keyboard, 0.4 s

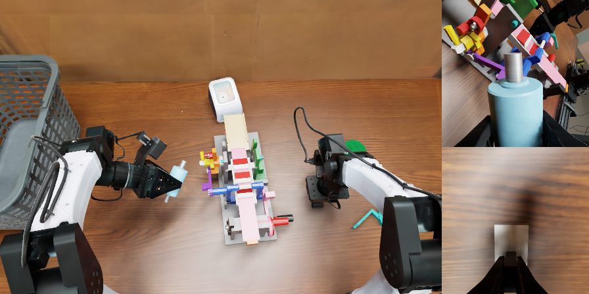R 267 842 299, -1 100 8, 100 0 2, 10. L -123 683 279, 83 55 8, 49 -64 -59, 38. Camera 866, -1 88 48, 100 1 0

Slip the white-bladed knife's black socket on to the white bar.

R> x6 L> f1 w1 x10
